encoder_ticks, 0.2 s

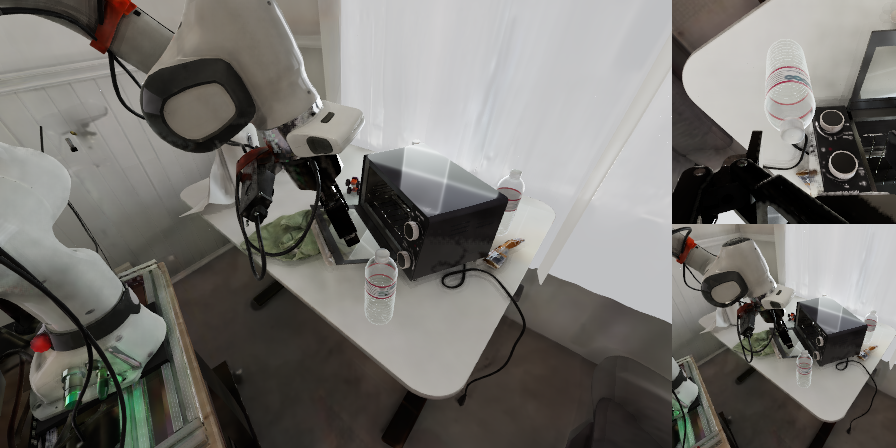R joints -14 -22 -12 -157 -6 155 2, 416 -196 263, 29 -10 -95, 38 93 2, 88. Camera 200 -502 567, 42 66 -62, 81 -58 -7
1884,1803,1907,266,1974,3808,2072,88

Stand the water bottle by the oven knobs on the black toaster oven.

1884,1849,1896,285,1971,3838,2053,88
